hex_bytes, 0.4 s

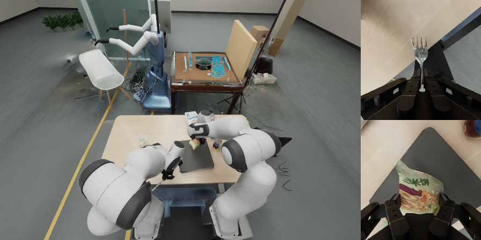R 161 992 574, -8 99 -10, 77 -1 -63, 65. L -86 1004 290, -30 90 -32, 72 0 -69, 4. Camera 1106, 2 78 63, 100 -3 0

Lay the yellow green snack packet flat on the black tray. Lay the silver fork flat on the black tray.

787A458727E27FE6CE3B7800800800800800800FFC
